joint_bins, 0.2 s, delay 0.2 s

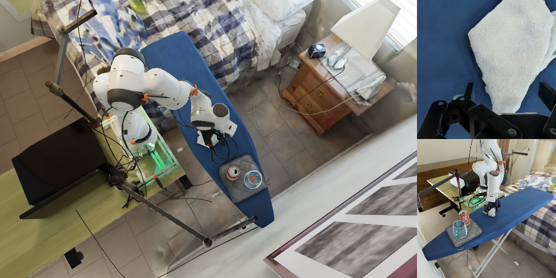R joints -27 2 -8 -151 -2 155 -19, 354 -247 11, 0 -1 -100, 22 98 -1, 87. Camera 75 -565 1271, 17 25 -95, 84 -55 0

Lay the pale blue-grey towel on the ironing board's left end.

129 128 127 128 128 128 128 255
